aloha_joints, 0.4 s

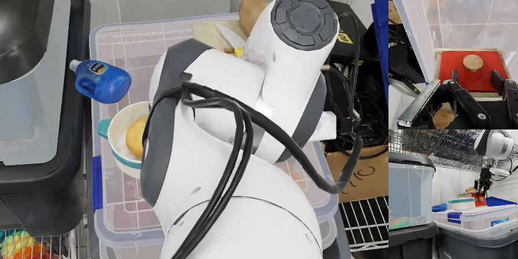R joints 0 15 -13 -102 17 143 -27, 727 -131 339, 47 3 -88, -7 100 0, 55. Camera 146 -5 1009, 61 -4 -79, -6 -100 0
[0.008, 0.257, -0.232, -1.777, 0.304, 2.491, -0.474, 0.62]

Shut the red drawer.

[0.009, 0.279, -0.233, -1.749, 0.302, 2.479, -0.458, 0.61]
